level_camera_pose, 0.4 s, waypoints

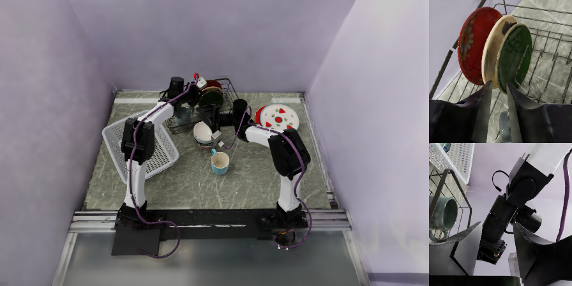R -57 733 581, -100 6 -1, -6 -99 -9, 48. L -69 819 764, 63 39 67, 64 23 -74, 24. Camera 969, 1 86 51, 100 -1 0
R486683395400506499494401491048 L483705441563539567564523426024

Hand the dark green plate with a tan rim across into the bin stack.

R486684395400506500494400493048 L483705441563539567564523427024
